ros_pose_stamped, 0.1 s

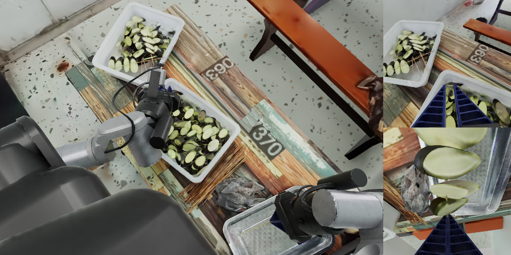R 332 -135 134, -16 11 -98, -31 -95 -5, 3. L 349 367 169, 64 54 -55, 64 -77 0, 16. Camera 148 -2 930, 22 26 -94, 77 -63 0
right_pose: {position: {x: 0.3324, y: -0.1351, z: 0.1336}, orientation: {x: -0.984, y: 0.153, z: 0.086, w: 0.040}}
right_gripper: {position: 0.0028}
left_pose: {position: {x: 0.3489, y: 0.3674, z: 0.1691}, orientation: {x: -0.827, y: -0.301, z: -0.445, w: 0.163}}
left_gripper: {position: 0.0161}

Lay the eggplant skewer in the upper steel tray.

right_pose: {position: {x: 0.3270, y: -0.1704, z: 0.1189}, orientation: {x: -0.984, y: 0.142, z: 0.103, w: 0.030}}
right_gripper: {position: 0.0000}
left_pose: {position: {x: 0.3554, y: 0.3892, z: 0.1658}, orientation: {x: -0.816, y: -0.346, z: -0.428, w: 0.179}}
left_gripper: {position: 0.0159}
